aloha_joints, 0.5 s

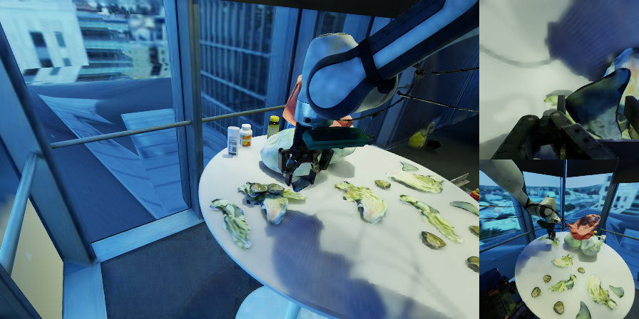R joints 20 36 -9 -99 10 134 25, 657 136 101, 1 1 -100, 32 95 1, 63. Camera 312 557 444, 73 -48 -48, -53 -85 5
[0.346, 0.631, -0.156, -1.734, 0.171, 2.332, 0.441, 0.72]

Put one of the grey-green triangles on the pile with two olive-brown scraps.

[0.340, 0.870, -0.153, -1.340, 0.167, 2.161, 0.473, 0.72]
